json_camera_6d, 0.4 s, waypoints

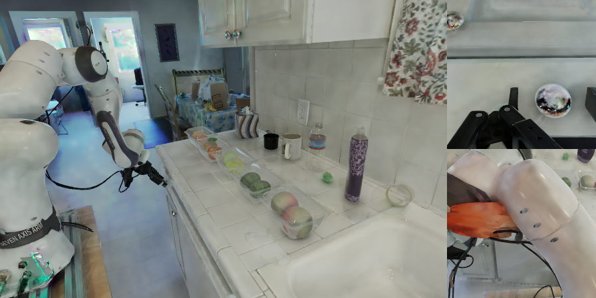R -301 165 1270, 60 60 53, -42 -33 84, 67. Camera 489, -6 -92 -38
{"arm": {"position": [-0.301, 0.165, 1.270], "rotation": [-0.680, 0.732, -0.052, -0.421, -0.330, 0.845], "gripper": 0.067}}

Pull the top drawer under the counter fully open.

{"arm": {"position": [-0.301, 0.166, 1.270], "rotation": [-0.682, 0.730, -0.052, -0.420, -0.332, 0.845], "gripper": 0.027}}
